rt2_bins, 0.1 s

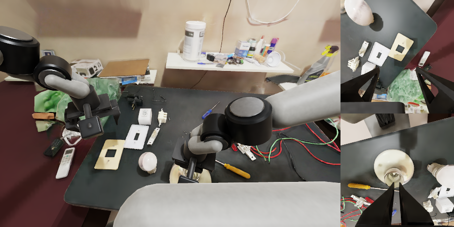R 236 -4 86, 1 1 -100, 32 95 2, 11. L 339 271 155, 0 1 -100, -42 91 1, 88. Base. Camera 66 60 487, 70 -1 -71, -1 -100 0

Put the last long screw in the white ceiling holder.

0 144 127 130 129 129 129 223 128 128 128 128 128 128 2 128 128 128
